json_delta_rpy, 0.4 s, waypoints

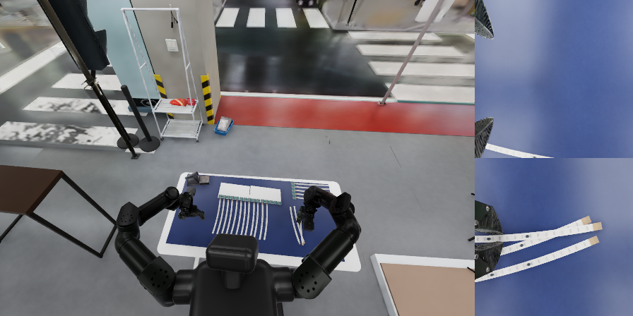R 411 -423 17, 0 1 -100, 24 97 1, 10. L 424 258 61, 0 0 -100, -5 -100 0, 95. Camera -124 -23 1308, 65 0 -76, -2 -100 -2

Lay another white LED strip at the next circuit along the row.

{"right": {"position": {"x": -0.5, "y": -5.6, "z": 15.3}, "rotation": {"roll": -0.9, "pitch": -0.3, "yaw": -0.1}, "grip": 0.04}, "left": {"position": {"x": 0.0, "y": 0.1, "z": 0.1}}}
